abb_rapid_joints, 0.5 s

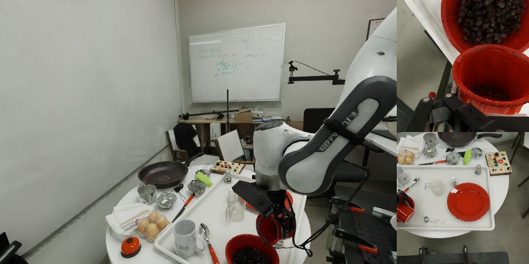R joints 90 30 -56 -143 43 146 124, 384 186 137, -7 -9 -99, 82 -58 -1, 81. Camera 315 732 595, 50 -83 -26, -86 -51 -5
MoveAbsJ [89.9,29.8,-55.8,-142.7,42.9,146.4,123.6], vmax, fine, tool0;
g_MoveTo 80.8;

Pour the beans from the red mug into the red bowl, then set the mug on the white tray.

MoveAbsJ [89.8,31.9,-57.3,-139.5,40.6,142.5,125.7], vmax, fine, tool0;
g_MoveTo 40.8;
